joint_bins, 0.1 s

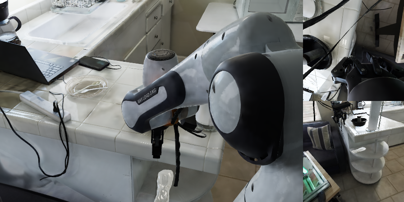R joints 27 -17 -20 -150 -12 142 -63, 447 60 370, 14 0 -99, -97 19 -14, 50. Camera -293 185 1037, 83 -12 -55, -15 -99 0

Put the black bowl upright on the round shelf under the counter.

125 128 128 132 133 125 135 148
